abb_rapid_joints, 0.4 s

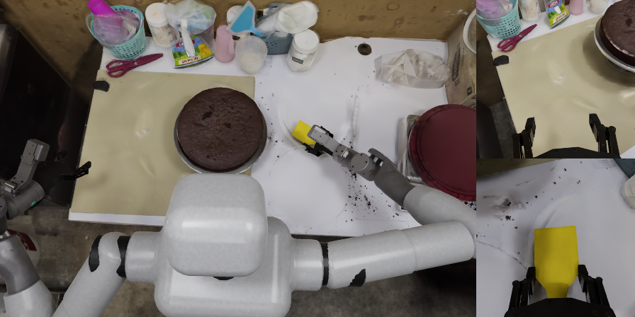R joints 89 77 -132 -105 45 -1 2, 429 -270 54, 60 45 -66, 78 -51 36, 56. L joints 55 32 -79 -127 -34 47 -68, 258 427 253, 73 -34 -59, -39 -92 3, 72. Camera -30 -17 1190, 31 0 -95, 4 -100 1
T_ROB_R: MoveAbsJ [88.6,77.3,-132.0,-104.6,44.9,-1.1,2.3], vmax, fine, tool0;
T_ROB_R: g_MoveTo 56.1;
T_ROB_L: MoveAbsJ [54.8,31.6,-78.7,-126.7,-34.4,46.5,-67.9], vmax, fine, tool0;
T_ROB_L: g_MoveTo 72.4;

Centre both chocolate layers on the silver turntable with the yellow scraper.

T_ROB_R: MoveAbsJ [88.3,81.3,-135.0,-107.6,57.2,0.4,5.4], vmax, fine, tool0;
T_ROB_R: g_MoveTo 15.9;
